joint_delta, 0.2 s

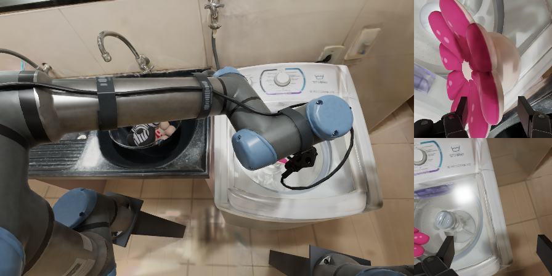R joints -73 -55 -112 -78 83 14, 374 -435 413, 45 0 -89, 1 -100 0, 87. L joints -142 -109 -97 -68 113 -285, 332 -93 152, 26 30 -92, -77 63 -2, 56. Camera 30 -65 716, 44 23 -87, 25 -96 -12

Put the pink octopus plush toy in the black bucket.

L504495493512501504501
